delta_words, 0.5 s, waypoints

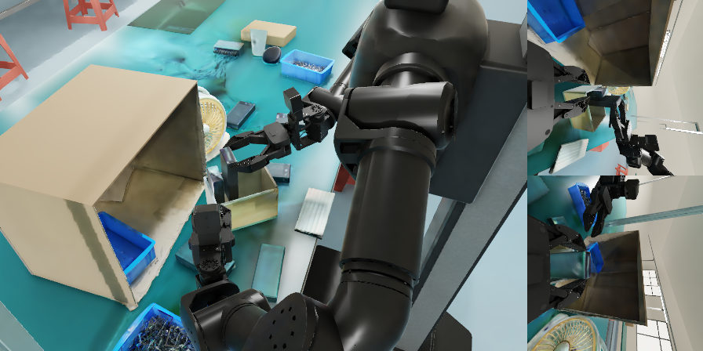R -89 668 762, -92 16 -36, -37 0 93, 66. L -118 699 623, -12 24 96, 99 0 12, 30. Camera 872, 0 69 73, 100 0 0

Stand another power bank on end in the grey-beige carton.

R left 3 down 45 away 4 tipleft 1 close 20 L tipaway 0 close 1
